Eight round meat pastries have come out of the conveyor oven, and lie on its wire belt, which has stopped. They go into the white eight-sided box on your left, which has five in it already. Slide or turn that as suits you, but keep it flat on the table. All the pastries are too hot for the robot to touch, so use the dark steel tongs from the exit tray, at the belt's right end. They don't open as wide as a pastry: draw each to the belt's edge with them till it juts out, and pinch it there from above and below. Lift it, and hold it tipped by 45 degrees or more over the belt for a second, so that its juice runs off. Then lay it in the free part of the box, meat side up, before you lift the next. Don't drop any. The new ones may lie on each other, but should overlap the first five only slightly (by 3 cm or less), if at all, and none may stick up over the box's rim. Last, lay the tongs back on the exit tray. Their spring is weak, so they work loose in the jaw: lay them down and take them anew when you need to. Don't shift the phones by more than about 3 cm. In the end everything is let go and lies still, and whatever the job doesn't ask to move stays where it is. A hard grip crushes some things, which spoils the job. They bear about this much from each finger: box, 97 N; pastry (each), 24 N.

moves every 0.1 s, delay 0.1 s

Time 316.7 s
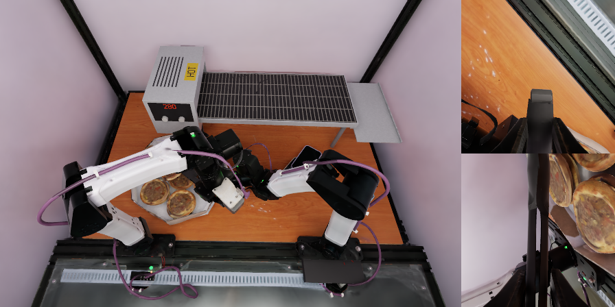C559 R467680326405529492530591472016 L491668309527592472434497425017

R500510501501500500508 L501511502
R500515501 L501515501501500500500
R502513500501500500514 L502512500
R504509499501501501511 L504508499
R506506497501501501520 L506504496
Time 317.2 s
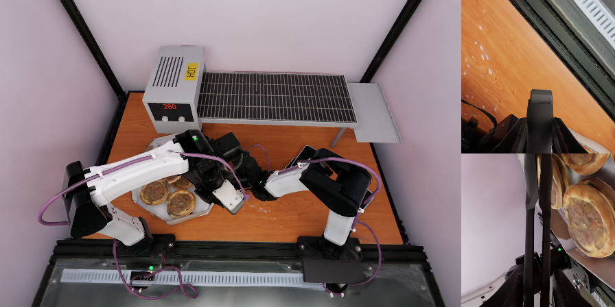C559 R466684326405531491532591472024 L491672309525593473434496425017

R507503496501501502512 L508503494499500499500
R511501492501501502509 L511500490
R514496489 L515497486
R518493486 L519494482
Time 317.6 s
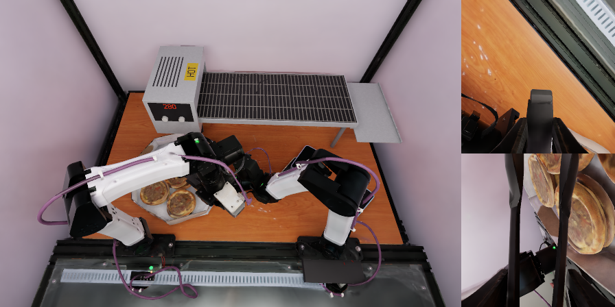C559 R468686324405531491532591472039 L491673308524594474433497425017

R520491485 L521491481499500497500
R516490490 L517490487499499497500
R515486491500502500495 L516487489499498498500
R515484492499502499495 L516485489498497499500
